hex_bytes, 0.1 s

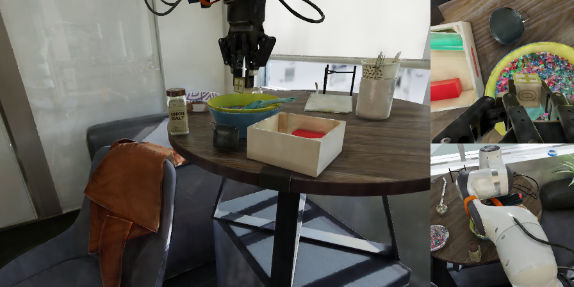R 56 88 567, -5 100 -4, -65 0 76, 30. Camera 215, -2 37 93, 100 5 0

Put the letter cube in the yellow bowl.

7F682387A8057F87C2FED
